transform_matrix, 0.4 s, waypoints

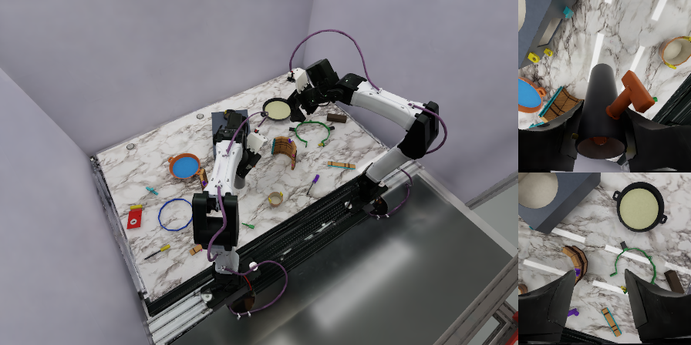R 354 -203 226, 68 22 -69, 38 -92 7, 74. L 281 101 147, 19 -29 -94, -94 -32 -9, 50. Camera -183 311 940, 45 -29 -85, -54 -84 0
right matrix: 0.625 0.375 0.684 0.354 0.309 -0.924 0.224 -0.203 0.716 0.072 -0.694 0.226; gripper: 0.074
left matrix: 0.271 -0.944 0.185 0.281 -0.903 -0.316 -0.290 0.101 0.333 -0.088 -0.939 0.147; gripper: 0.050

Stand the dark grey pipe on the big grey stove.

right matrix: 0.819 0.265 0.510 0.337 0.030 -0.906 0.423 -0.156 0.574 -0.331 -0.749 0.232
left matrix: -0.060 -0.914 0.401 0.282 -0.911 -0.114 -0.396 0.085 0.408 -0.389 -0.826 0.220; gripper: 0.038
